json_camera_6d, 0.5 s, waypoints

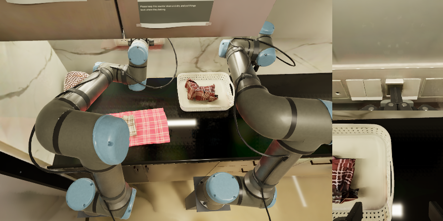R 412 -193 1076, -1 50 87, 100 -3 3, 88. L -125 -365 988, -5 -51 86, 100 -3 4, 0. Camera 1024, 1 -49 -87
{"right": {"position": [0.412, -0.193, 1.076], "rotation": [-0.044, -0.868, 0.494, 0.999, -0.032, 0.032], "gripper": 0.088}, "left": {"position": [-0.125, -0.365, 0.988], "rotation": [-0.009, -0.857, -0.516, 0.999, -0.031, 0.035], "gripper": 0.000}}

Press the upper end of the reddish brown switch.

{"right": {"position": [0.411, -0.193, 1.076], "rotation": [-0.045, -0.868, 0.495, 0.999, -0.033, 0.033], "gripper": 0.088}, "left": {"position": [-0.124, -0.367, 0.991], "rotation": [-0.008, -0.858, -0.514, 0.999, -0.031, 0.035], "gripper": 0.000}}
